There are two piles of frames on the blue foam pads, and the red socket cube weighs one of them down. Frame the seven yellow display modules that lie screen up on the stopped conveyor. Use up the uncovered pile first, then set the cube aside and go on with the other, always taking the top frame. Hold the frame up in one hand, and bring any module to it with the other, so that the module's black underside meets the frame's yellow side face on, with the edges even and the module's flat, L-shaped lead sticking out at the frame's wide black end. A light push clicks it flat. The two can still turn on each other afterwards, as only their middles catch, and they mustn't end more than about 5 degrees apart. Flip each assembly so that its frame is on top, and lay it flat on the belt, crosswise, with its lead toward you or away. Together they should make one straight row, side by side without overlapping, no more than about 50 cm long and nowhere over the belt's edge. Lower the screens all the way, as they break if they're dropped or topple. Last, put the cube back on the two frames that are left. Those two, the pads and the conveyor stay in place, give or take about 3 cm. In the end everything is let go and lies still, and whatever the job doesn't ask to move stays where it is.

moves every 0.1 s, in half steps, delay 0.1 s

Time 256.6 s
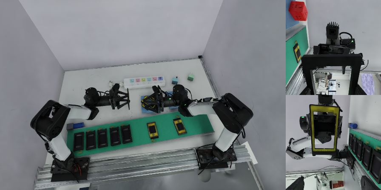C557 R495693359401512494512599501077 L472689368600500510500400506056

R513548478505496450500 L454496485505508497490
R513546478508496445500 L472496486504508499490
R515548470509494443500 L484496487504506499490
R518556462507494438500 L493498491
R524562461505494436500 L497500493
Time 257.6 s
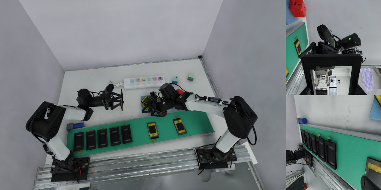C557 R499709354426567495567574511077 L465688366600499506498400503056

R535574469502498432500 L498504502
R537568471504498432500 L500504502
R537562471506498432500 L500504502
R539558471506498434500 L500504502
R538552473505498440500 L500504502
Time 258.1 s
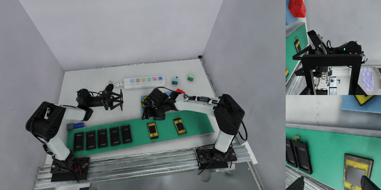C557 R501721349457590498589542515077 L464688366600498506498400503056

R538542477504500448500 L500504502
R537536481503502456500
R535528483502502462500 L502504500
R531524482501502464500 L502504500
R529522482501502466500
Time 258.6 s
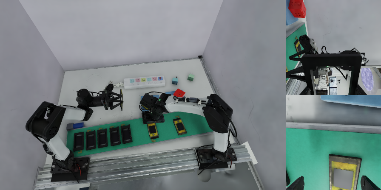C557 R503727348478598500596521518077 L464688366600498506498400503056

R525516481500502472500
R525514481500502474500
R527512482500504474500
R522508485499504478500
R522508485499504482500
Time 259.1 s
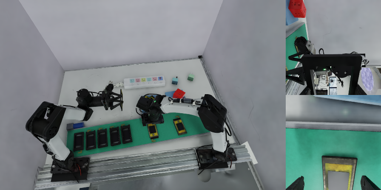C557 R504730347488599502598511519077 L464688366600498506498400503056

R522504485496502485500
R520502487498502488500
R518502487498502488500
R516502488498502490500
R514502488498502490500
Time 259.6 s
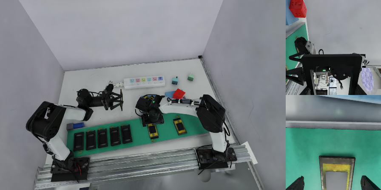C557 R505730347491600502598509519077 L464688366600498506498400503056

R511502492497502491500
R507502495
R504500499
hold
hold
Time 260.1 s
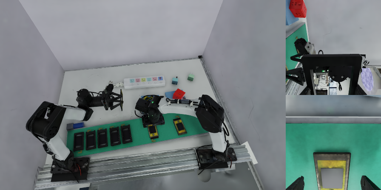C557 R507730345495600501598504517077 L464688366600498506498400503056

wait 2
R496506501
R494510501
R492520501498500498500
R494526501
R492528501497498495500
R494518501
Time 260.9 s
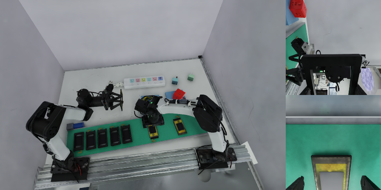C557 R507733345499600500598502517077 L464688366600498506498400503056

R492512501
R492512501500498500500
R494514501
R494518501498498498500
R494516501
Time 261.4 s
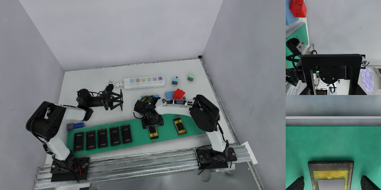C557 R507735345500600499598500517077 L464688366600499506498400503056

R493510503
R494506501
R496506501
R496506501
R496506501
R496506501
R496506501
R496504501
R498504500
R498504500
R500504500
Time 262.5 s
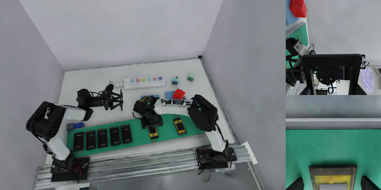C557 R506736345500600499598500518077 L464688366600499506498400503057

R500504500
R500504498
R500504498
R502504498
R502504498498500500463
R502504498498500500463
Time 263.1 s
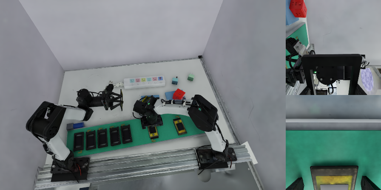C557 R506736346500600499598500518071 L464688366600499506498400503057

R505504497498500498475
R505504497498502498486
R505504497498502498486
R505504497498502498486
R505504497
R505504497
R503498496498500500490
R505494497500500500490
R503482496500500502490
R503468496501500504490
R503456496
R503442496
R502430500501502510490
R499418504502502514490
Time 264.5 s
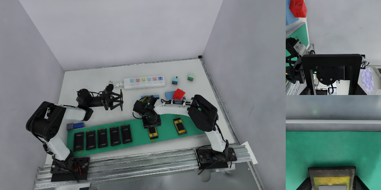C557 R506736346500600499598500518055 L464688366600499506498400504057

R496406514500504528490
R492396525500504540490
R491396533498506554490
R492404541499506561490
R485410544498506566490
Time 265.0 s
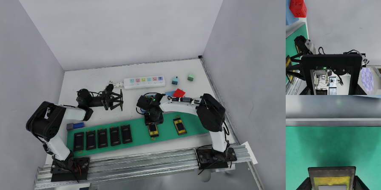C557 R507729347488599496598512515055 L464688366600499506498400504057

R475410543500504569490
R469408544501502573490
R467404544503500575490
R467400544503500577490
R467394546505500578490
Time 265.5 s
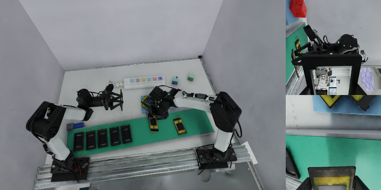C557 R507723354455589493589545505055 L464688366600499506498400504057

R465390545507500578490
R467388544506500580490
R467384544506502580490
R469382544506502580490
R471376546508502580490
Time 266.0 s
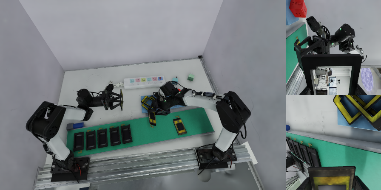C557 R505717361428569493569572498055 L464688366600499506498400504057

R473372547508502582490
R475368545510502582490
R477366545510502582490
R479366543512502581490 L512500502
R483372544511502578490 L526500504
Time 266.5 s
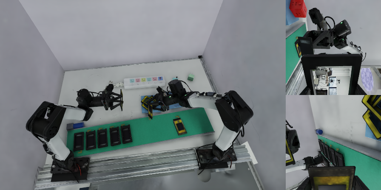C557 R502708368409542498542590491055 L464688366600499506498400504057

R486386536510500570490 L554500506
R487392530511498562490 L577496510
R491396521514498553490 L581490514
R488402510518498541490 L572488519504496499490
R491414505518498531490 L560490521504492499490
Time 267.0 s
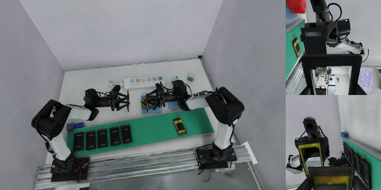C557 R499701374401513501513598487055 L474689365600499503499400506057

R490426501517498525490 L552490520506492499490
R490438502515498518490 L548490515506494499490
R490444501514498516490 L540488514508496499490
R488444500514498514490 L534488515508496499490
R486440500516498515490 L528486512508496499490
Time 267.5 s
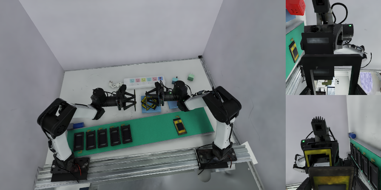C557 R497698375400506501506599487055 L483690367600500505500400507057

R486440502516498515490 L527486510508496499490
R485440504518500515490 L527486508509498497490
R485438506518500515490 L527486508509498497490
R485436508518500515490 L525488508509498497490
R487434508520500515490 L519486507509498497490
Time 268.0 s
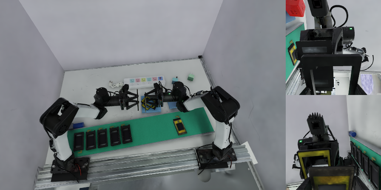C557 R496699374400506500506599486055 L487691367600501506500400508057

R490434511520502515490 L513482506509498497490
R493436509518502513490 L509482507509498497490
R493436509518502513490 L509482505509498497490
R493436509518502513490 L509482505509500497490
R495440509518502513490 L507484505509500497490
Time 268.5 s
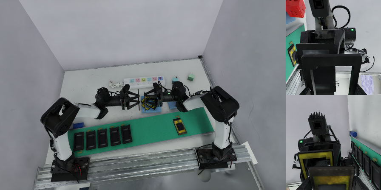C557 R495697374400505499505599487055 L488690368600501507500400507057

R497450506515502510490 L506488503506500499490
R502460500511500508490 L502496500
R502472498507500505490
R502482498
R500496500
